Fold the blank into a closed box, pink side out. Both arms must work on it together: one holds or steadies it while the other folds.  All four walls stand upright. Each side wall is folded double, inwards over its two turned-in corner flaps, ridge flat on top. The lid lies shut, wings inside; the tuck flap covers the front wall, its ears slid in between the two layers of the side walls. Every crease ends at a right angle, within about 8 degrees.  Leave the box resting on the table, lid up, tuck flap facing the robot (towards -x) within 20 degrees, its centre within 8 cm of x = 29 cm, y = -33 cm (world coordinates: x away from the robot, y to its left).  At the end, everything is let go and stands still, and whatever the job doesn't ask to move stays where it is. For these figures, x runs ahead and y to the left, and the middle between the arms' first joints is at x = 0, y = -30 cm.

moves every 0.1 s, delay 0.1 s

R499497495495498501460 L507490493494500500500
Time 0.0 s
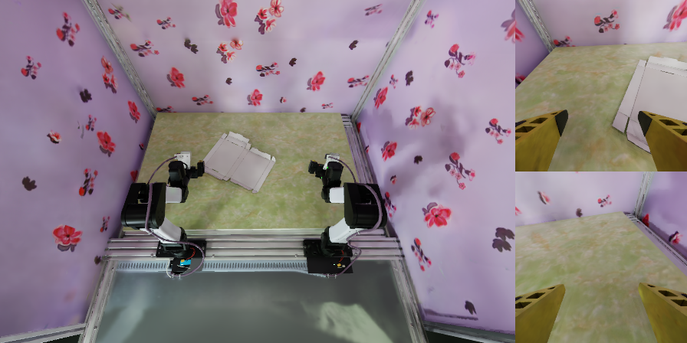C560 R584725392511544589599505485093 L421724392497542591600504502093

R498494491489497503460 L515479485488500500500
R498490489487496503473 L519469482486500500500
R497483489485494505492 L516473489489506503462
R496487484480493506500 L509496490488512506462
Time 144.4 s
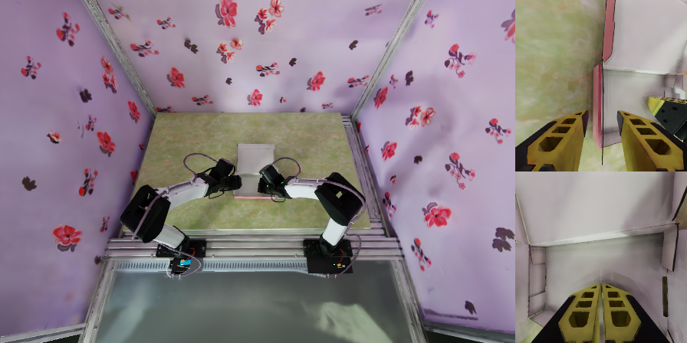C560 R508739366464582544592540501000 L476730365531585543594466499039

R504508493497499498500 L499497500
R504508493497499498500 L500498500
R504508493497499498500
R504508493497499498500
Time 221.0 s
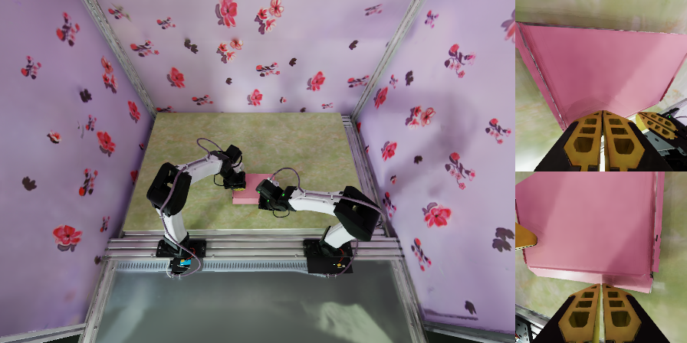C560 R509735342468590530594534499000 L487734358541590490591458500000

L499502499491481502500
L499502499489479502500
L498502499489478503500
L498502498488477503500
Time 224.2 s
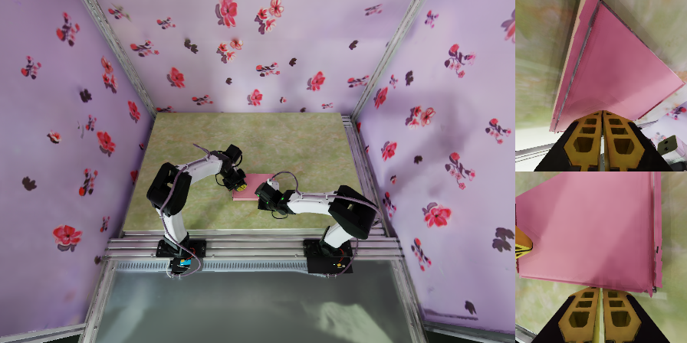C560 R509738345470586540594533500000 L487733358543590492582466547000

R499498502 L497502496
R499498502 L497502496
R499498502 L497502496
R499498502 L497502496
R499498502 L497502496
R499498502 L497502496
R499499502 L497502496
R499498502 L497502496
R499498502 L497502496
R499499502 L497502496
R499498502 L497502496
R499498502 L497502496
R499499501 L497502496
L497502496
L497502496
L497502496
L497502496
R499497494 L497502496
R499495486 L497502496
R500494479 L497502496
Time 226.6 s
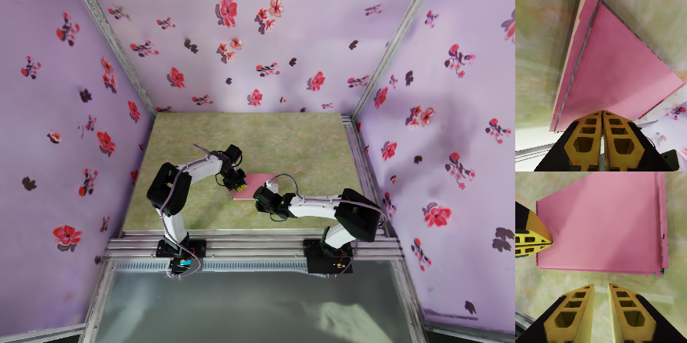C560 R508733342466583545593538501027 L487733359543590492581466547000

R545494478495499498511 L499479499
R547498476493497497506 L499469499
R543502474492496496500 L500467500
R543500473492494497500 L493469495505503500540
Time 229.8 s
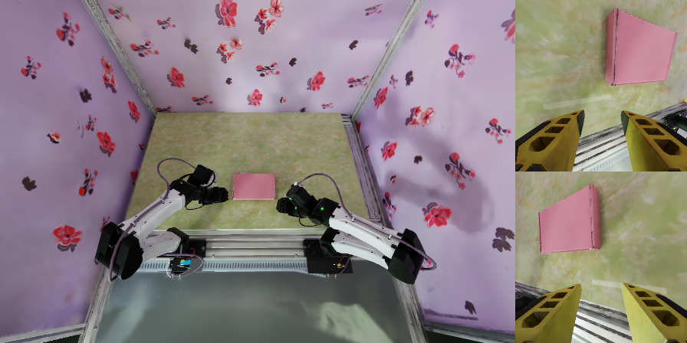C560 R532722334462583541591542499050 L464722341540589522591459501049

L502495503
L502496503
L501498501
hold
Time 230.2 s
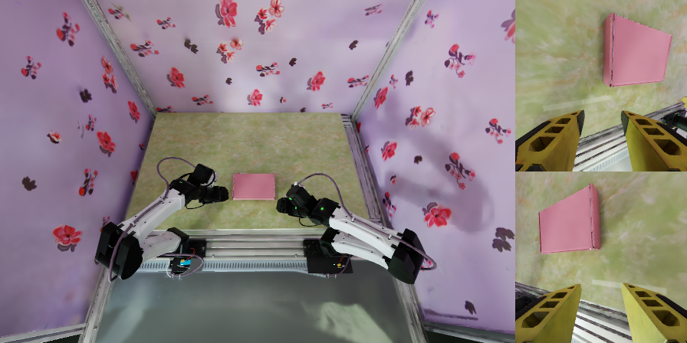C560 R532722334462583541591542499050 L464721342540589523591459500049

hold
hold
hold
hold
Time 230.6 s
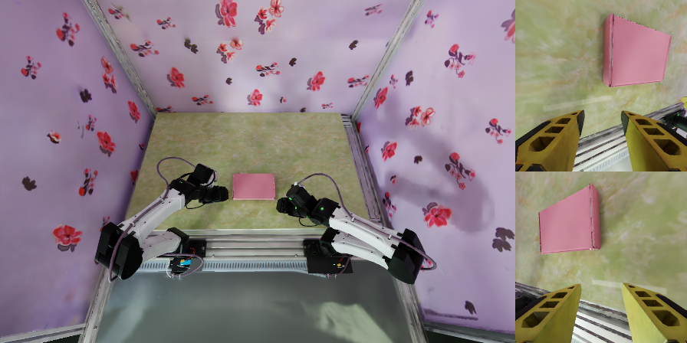C560 R532722334462583541591542499050 L464721342540588523591458500049

hold
hold
hold
hold
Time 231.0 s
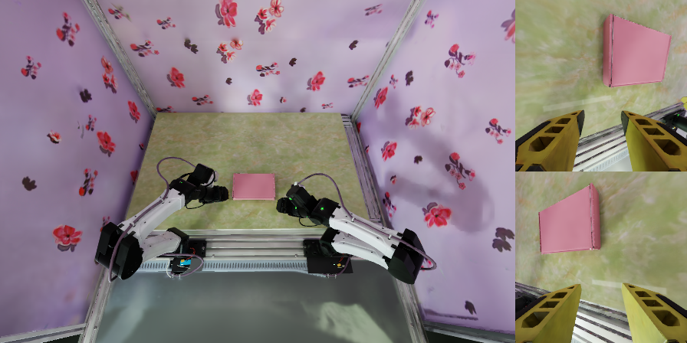C560 R532722334462583541591542499050 L464721342540588523591458500049

hold
hold
hold
hold
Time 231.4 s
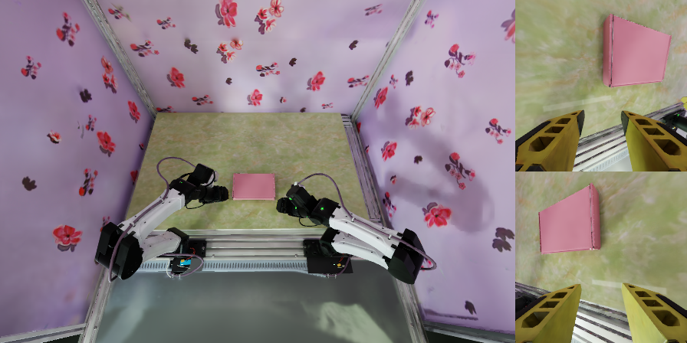C560 R532722334462583541591542499050 L464721342540588523591458500049

done
